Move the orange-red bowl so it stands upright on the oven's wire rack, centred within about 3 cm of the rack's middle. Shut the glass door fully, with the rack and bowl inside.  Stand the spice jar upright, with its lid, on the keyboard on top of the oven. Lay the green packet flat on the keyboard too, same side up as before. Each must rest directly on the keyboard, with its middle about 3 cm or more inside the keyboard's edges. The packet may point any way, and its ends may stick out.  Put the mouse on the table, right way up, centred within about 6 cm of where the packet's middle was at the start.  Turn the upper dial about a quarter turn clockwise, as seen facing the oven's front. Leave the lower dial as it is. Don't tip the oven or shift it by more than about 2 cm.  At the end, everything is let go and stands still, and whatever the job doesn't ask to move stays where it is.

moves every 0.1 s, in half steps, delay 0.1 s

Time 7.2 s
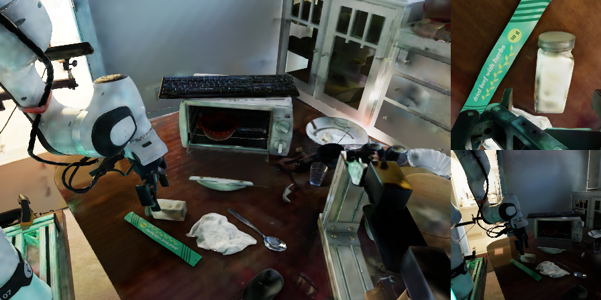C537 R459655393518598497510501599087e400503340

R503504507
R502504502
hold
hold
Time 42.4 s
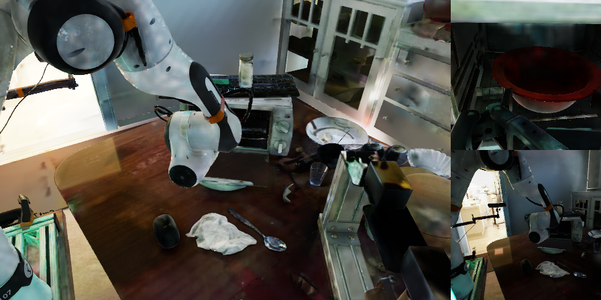C537 R497643468523521595597499477087e443529360

R536534571495504505500
R532534568495506505500
R531534566495504505500
R522536550495504505500
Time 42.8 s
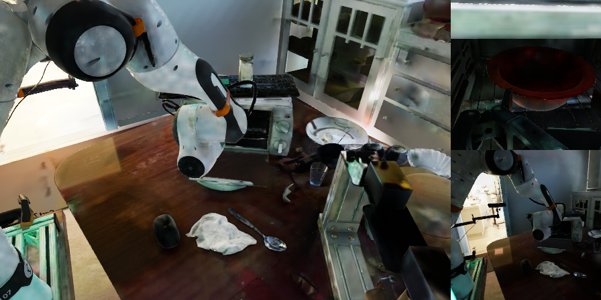C537 R501643476523521595597500476087e445532363

R515536536497504505500
R509536524495504503500
R506534518495504503500
R505532515495504503500
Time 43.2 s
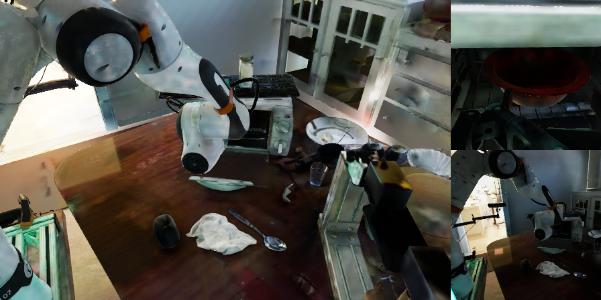C537 R503643479523520595597500476087e446535365

R503530515495504503500
R501526515
R502518511
R503510505
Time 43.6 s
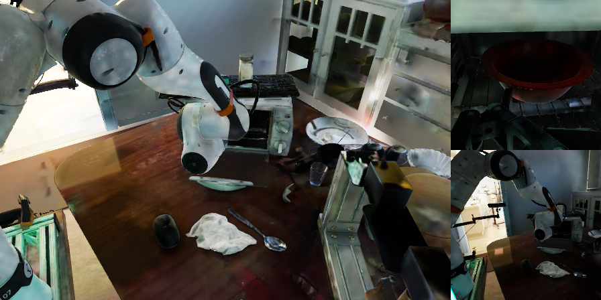C537 R503646481524522594597501475087e447537366

R504502499
R505498495
R503496495
R501496496
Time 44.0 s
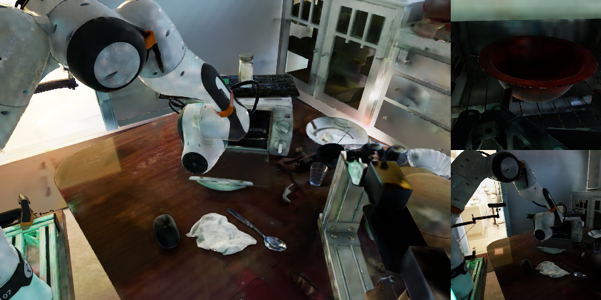C537 R504648482525523594597502474087e447538367

R498496498
R497496497
R497496497
R497496497
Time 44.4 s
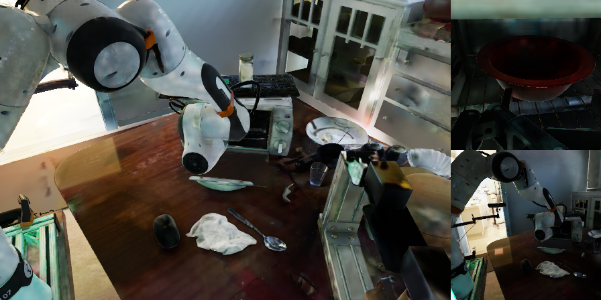C537 R504648482525523594597501474087e447538367

R497496497
R497496497
R491492478
R486486458
R480478424
R475468396
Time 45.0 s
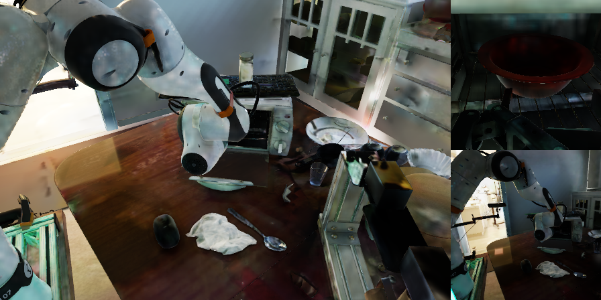C537 R504648479525524594597501474087e447537366

R480466373498498502494
R485470360494494501494
R503480353487490503479
R517488352484488509483
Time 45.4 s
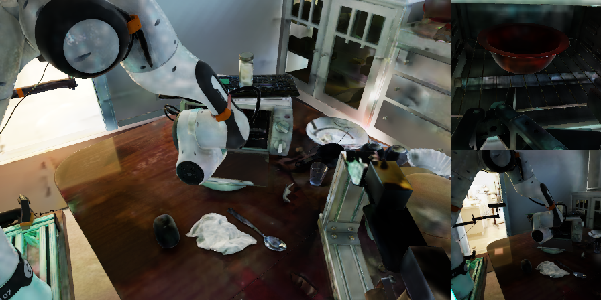C537 R504647463526528593596498474079e444529359

R531498355479488512469
R538508359475488513479
R542516362473488513466
R544522364471488512473
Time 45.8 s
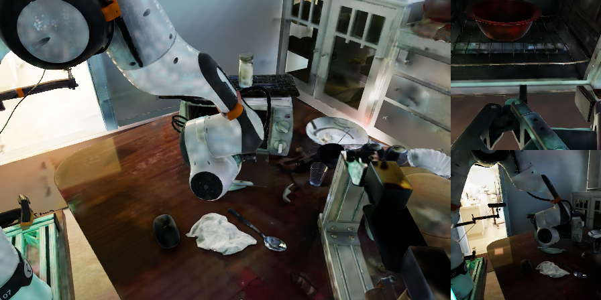C537 R511647441520539590598497479052e443524351

R545524366470488514466
R547526367468490514476
R543528385473490513474
R541528403477492511484
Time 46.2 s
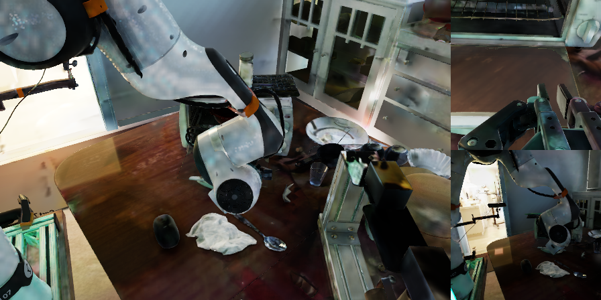C537 R519651420514553584599498485016e443522346

R527540430483494511487
R517554450488496510493
R507566469492498509500
R502574480494498507500
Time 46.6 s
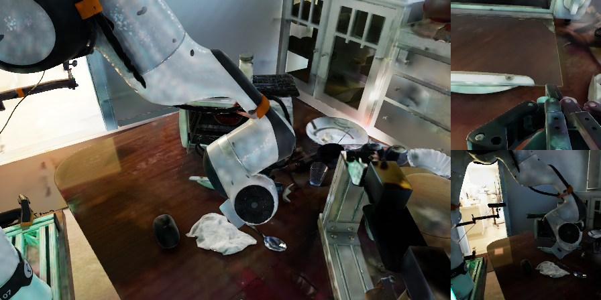C537 R524654408511560579599498487000e444523344

R503560488497498505500
R505544495
R509528498
R509518498
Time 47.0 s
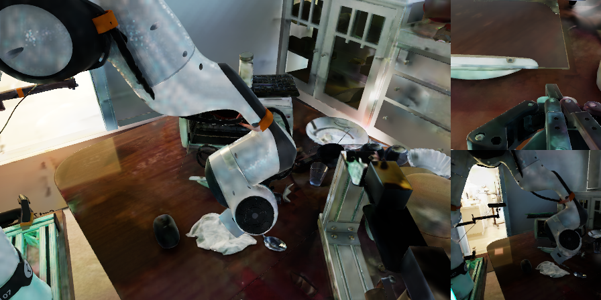C537 R523660406510562578599501487000e447526345

R509514498
R507514497
R504514499
R502512500
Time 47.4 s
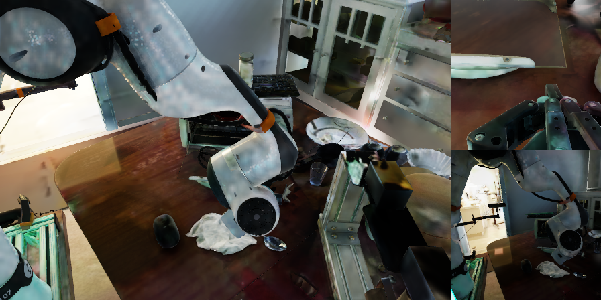C537 R524661406510562578599500487000e448526345

R500508502
R499502504
R497498503
R498496502
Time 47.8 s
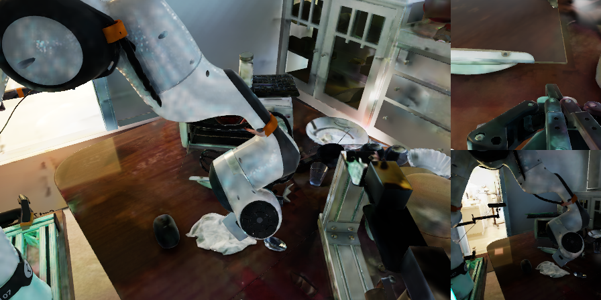C537 R524663406509562578599501488000e449528344

R498496500
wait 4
R498496500
R498496500
R498508510
R498520520
R498530530
R502538537
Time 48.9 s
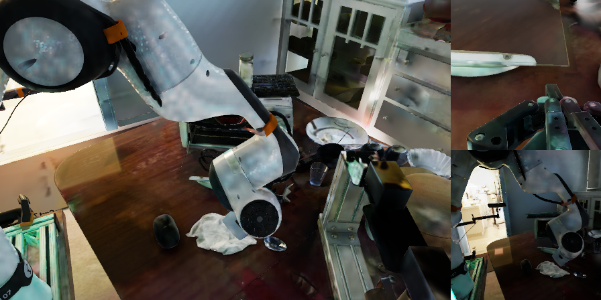C537 R524663407508562578599501489000e450528345

R509534543
R514528548
R516522550
R516516550
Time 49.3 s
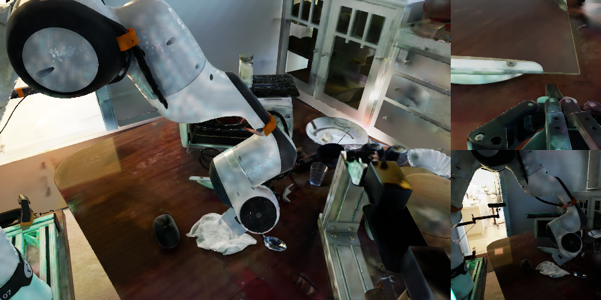C537 R523666412507561579599501490000e451530346

R514496540
R514476530
R514450532502506502500
R513430535502506502500
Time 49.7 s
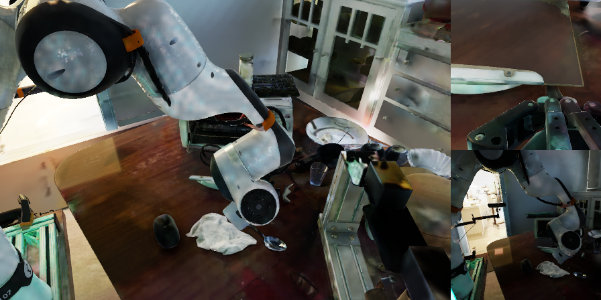C537 R524666416508562578600500490000e451531348

R512404550503506503500
R509388561
R506380577508504502500
R503380589510502502500
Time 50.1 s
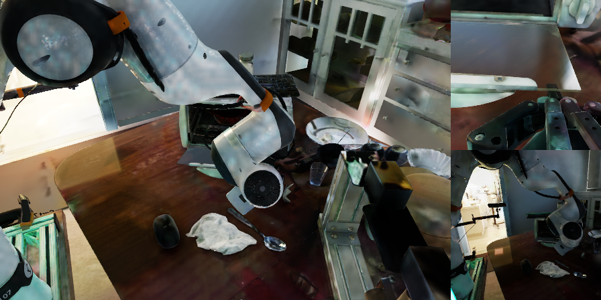C537 R527654422509560579599500489000e447527348

R505394599518502502500
R506410608524502501500
R507432608531504500500
R509448608536504502500
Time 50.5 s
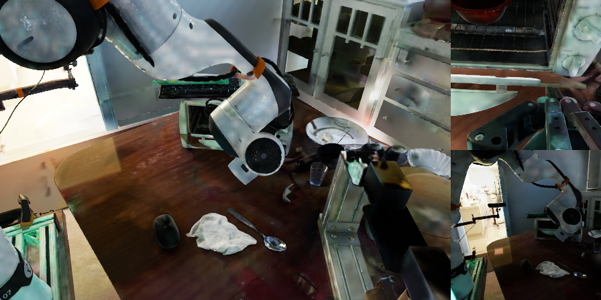C537 R528639435510554584599499489000e443523349

R510468596533502501500
R514486585529500500500
R515498573525500499500
R516502567523500499500
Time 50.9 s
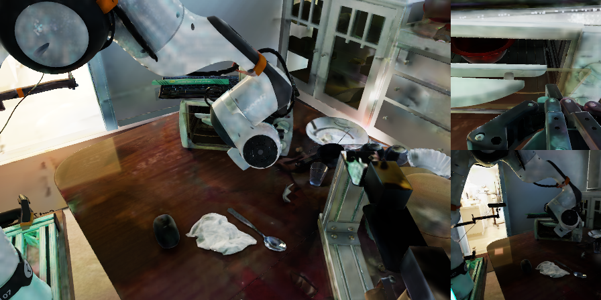C537 R528632448510542590599501488000e444525351

R516504561521502498500
R516504557519502498500
R513504544515502499500
R510504531510500500500
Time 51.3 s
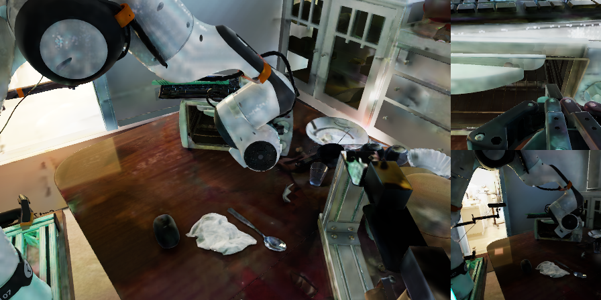C537 R529632455511535593599501488000e447529352

R508504520508500500500
R507502516506502499500
R505502513
R505502513
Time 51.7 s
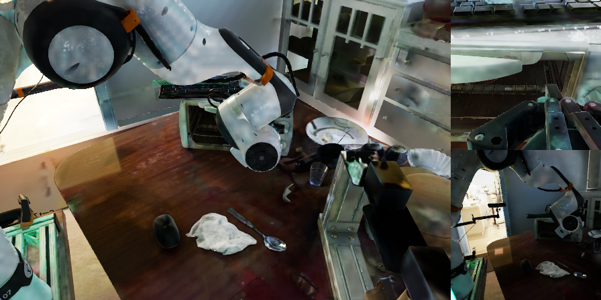C537 R530632456511533594599501488000e448530353

R504504511
R503506507
R503504503
hold
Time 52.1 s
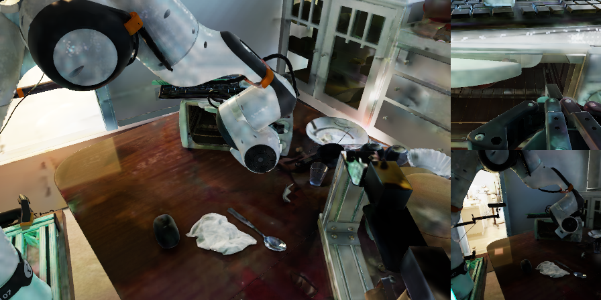C537 R530632458511531594599501488000e449531354

hold
hold
hold
hold
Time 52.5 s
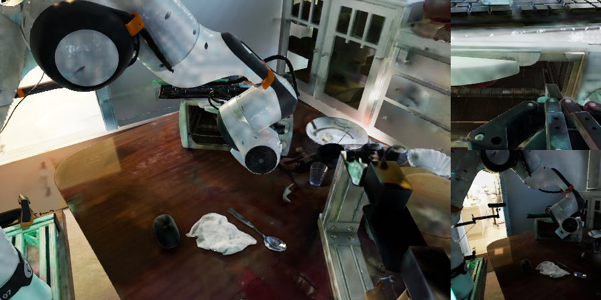C537 R530633458512531594599501488000e449531354

R503498478500498498500
R507498457501498496500
R517500442502496480500
R520504435505494466500
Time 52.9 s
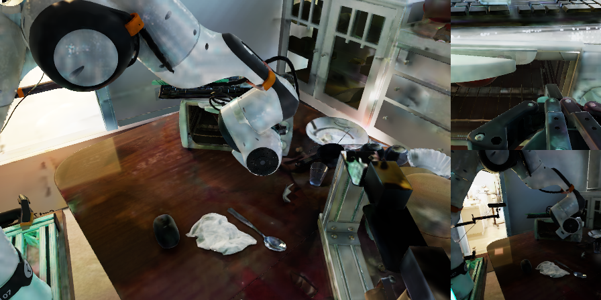C537 R532632456512530595599499488000e449532353

R522508437509490447514
R524512446513488431514
R528516457515486421521
R530518466514486415511
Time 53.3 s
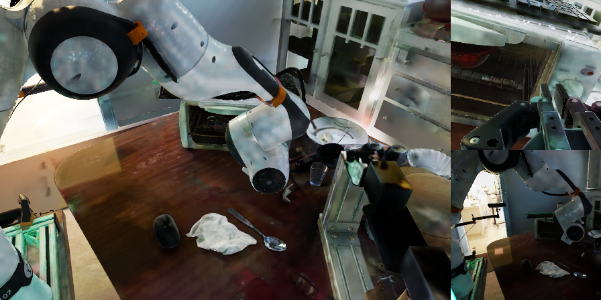C537 R537632449514522596596471492013e452533351

R534516475515486411518
R541514482518486408511
R538512486515488421513
R535512489514492435506
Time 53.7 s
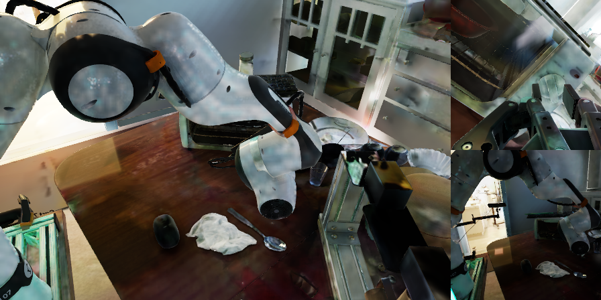C537 R541634445513508599574432495032e458540349

R522510492509494459500
R513506497505496478500
R505502497502498490500
R501498496
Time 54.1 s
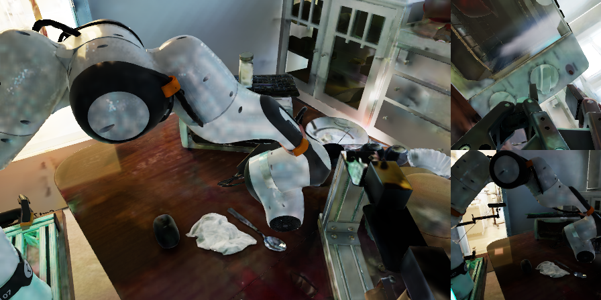C537 R544636444512501599558418493037e462547348

R499498496
R497500495
R495500495
R495502495
R495502495
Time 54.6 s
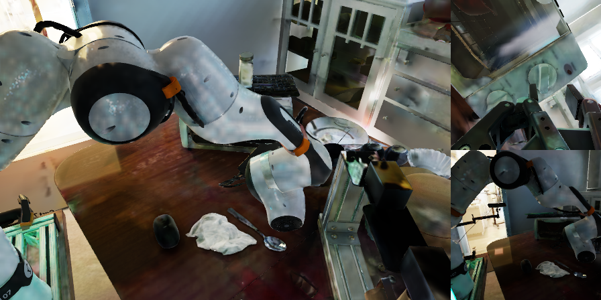C537 R545635444512500599556418493037e462547348

R497502497
R496500499
hold
hold
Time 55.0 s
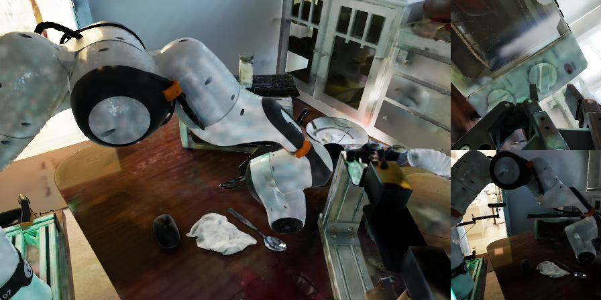C537 R545635444512500599556418493037e462547347

hold
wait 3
R501502516
R501504533
R502506546
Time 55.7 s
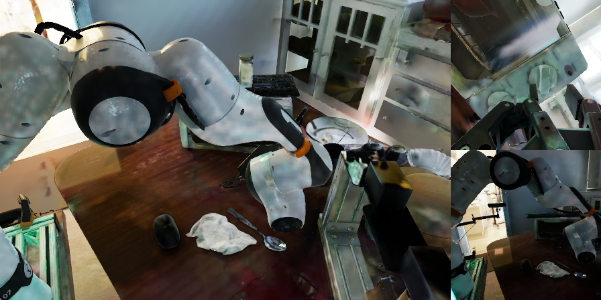C537 R544635444511500599556418493037e462547347

R507508553
R515510552
R520510549
R523510536
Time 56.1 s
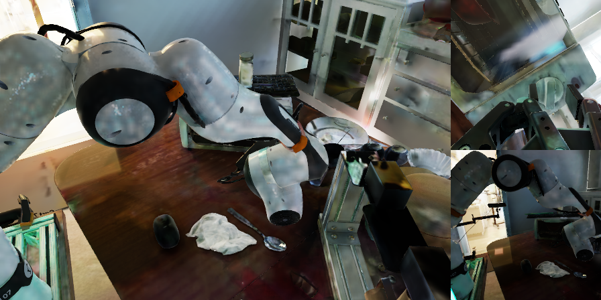C537 R542635450509499600556418494037e462548349

R524508523498506502500
R523508515498506502500
R522508511498506502500
R520508510497506503463
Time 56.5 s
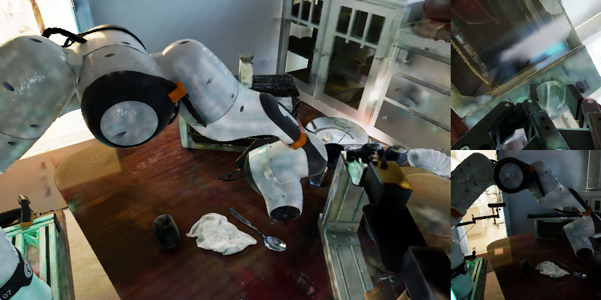C537 R543635453509499600556417494037e463550350

R516506510497504503463
R509504508498502502466
R505502505500500502476
R502500500500500502486
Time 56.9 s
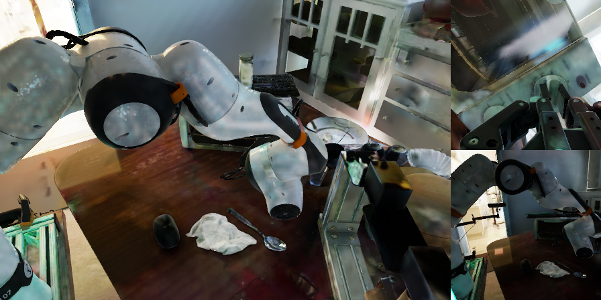C537 R545636454511500599555417494013e463551351

R502502500500500502488
R502502500501500523488
R502502500503500542488
R502502500507500565490
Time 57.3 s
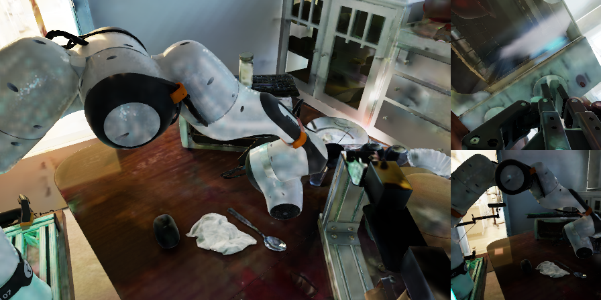C537 R545636454511500599560420493012e463551351

R502502500508500579490
R502502500509500590490
R500502500510500596490
R500502500510500598490
